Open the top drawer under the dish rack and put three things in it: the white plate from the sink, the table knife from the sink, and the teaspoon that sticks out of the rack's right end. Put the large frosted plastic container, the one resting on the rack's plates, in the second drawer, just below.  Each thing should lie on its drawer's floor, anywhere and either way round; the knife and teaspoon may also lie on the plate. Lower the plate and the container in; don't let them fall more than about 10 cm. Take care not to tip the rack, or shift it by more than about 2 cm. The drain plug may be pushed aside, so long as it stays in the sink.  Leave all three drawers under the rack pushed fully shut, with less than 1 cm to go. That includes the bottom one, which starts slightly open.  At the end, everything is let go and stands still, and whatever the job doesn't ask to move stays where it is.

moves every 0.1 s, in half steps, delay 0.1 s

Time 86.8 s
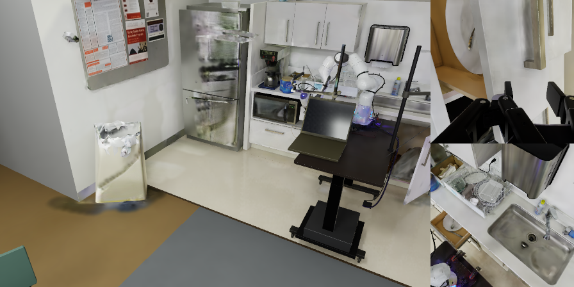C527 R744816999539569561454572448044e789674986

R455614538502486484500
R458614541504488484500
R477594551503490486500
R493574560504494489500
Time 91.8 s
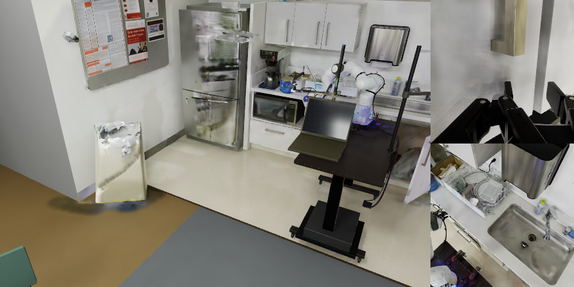C527 R769838999539565565467576444043e801701999

R492516456501500498488
R491534432501500498492
R490550408
R501564395
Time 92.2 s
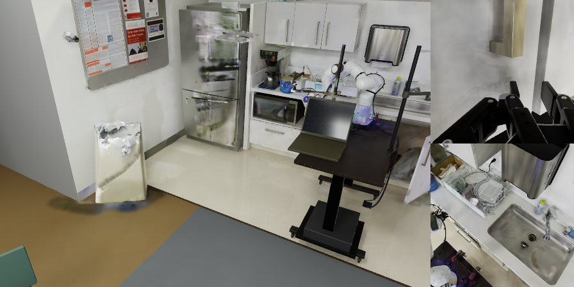C527 R769839999539564566468577445032e800702999

R515570394
R530570402
R540568411
R546568417
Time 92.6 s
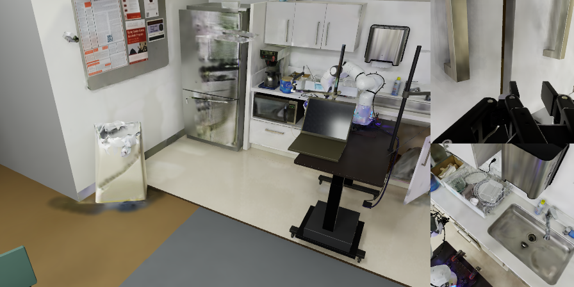C527 R771848999540563566469577445032e798705999

R549568421
R547572437
R545574453498504506500
R538572476498504506500
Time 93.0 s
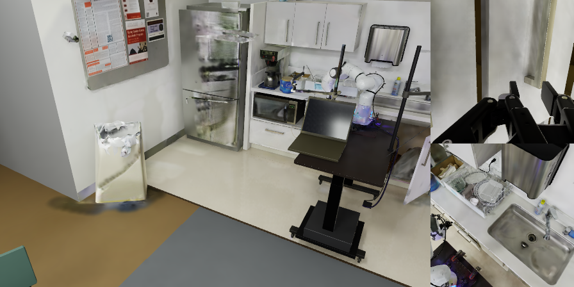C527 R780857999540563567470578445032e798709999

R526566493497502507500
R514562501497502507500
R502552494496504509500
R499550491494504510500
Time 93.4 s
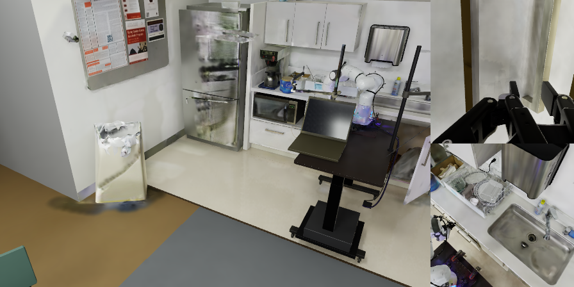C527 R786863999541561568471579446032e799715999

R496546488494504510500
R496544488493502508500
R502544490493502508500
R506544491493502508500
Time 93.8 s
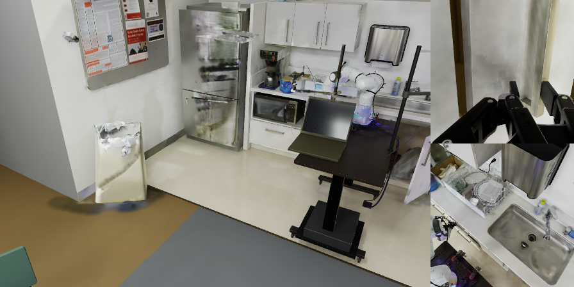C527 R786866999541561568470579447032e800718999

R507542492493502506500
R509542495493502506500
R509540493493502506500
R509536493494502504500
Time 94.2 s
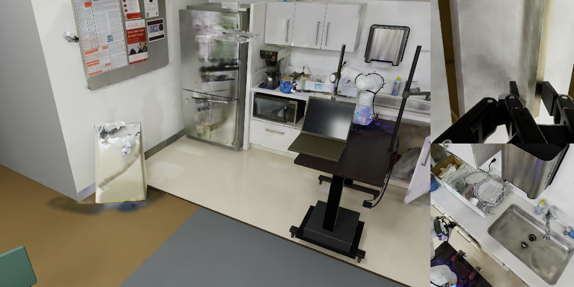C527 R786868999540562568469579447032e800721999

R507530488494504504500
R500524483494502504500
R499520482494502504500
R499520482494502504500
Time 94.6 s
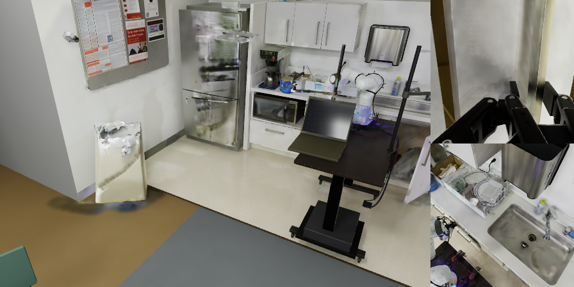C527 R788870999540562568469579447032e801723999

R499520482494502504500
R499518482494502504500
R499516482494502504500
R495512485495502502500
R492506488
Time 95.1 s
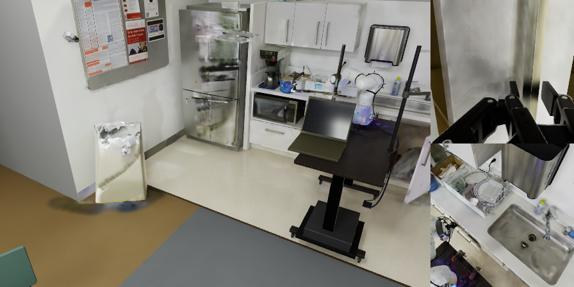C527 R788872999540563566467577446032e802724999

R492502493
R493498495
hold
hold
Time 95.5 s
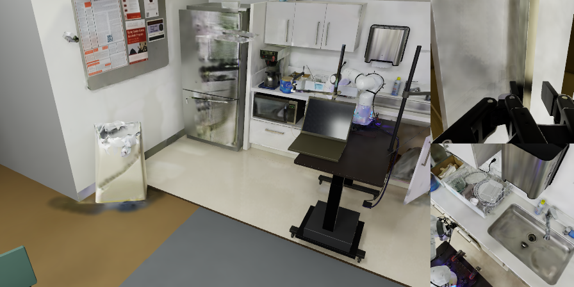C527 R787872999539564566467576445032e803724999

hold
R503498499500500500468
R503498499500500500468
R501500496500500500472
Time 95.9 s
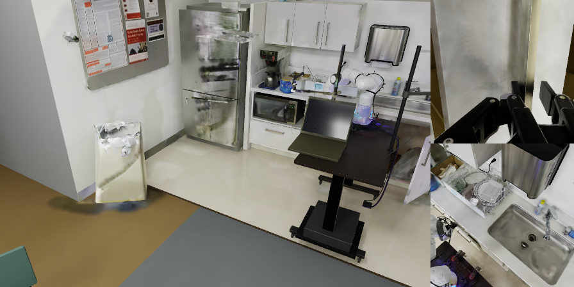C527 R788872999540564566467577445023e803724999

R498506488497500501481
R498506488497500501482
R499508487497500501482
R492508477
R487508469
R471508443
R457506420
R443506395
R434508379
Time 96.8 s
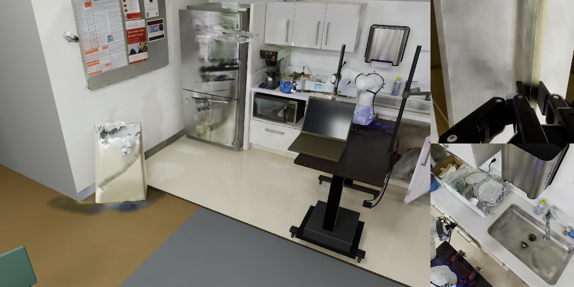C527 R786871999540563566468578446018e802723999

R428508372
R429508370
R429508375
R432508380
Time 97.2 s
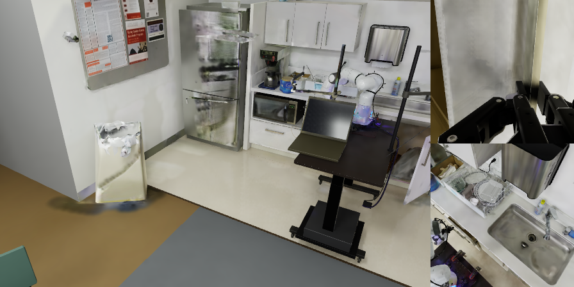C527 R779871999541563567468578446018e796722999

R437508384
R438508387
R439508389
R439508389
